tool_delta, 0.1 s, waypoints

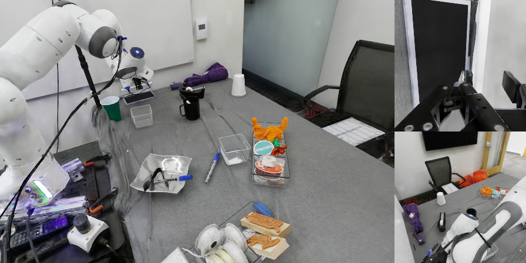R -416 548 1332, -31 74 60, -33 -68 66, 40. Camera 635, -4 57 82, 100 7 0

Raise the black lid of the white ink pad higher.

R502499498501499501501
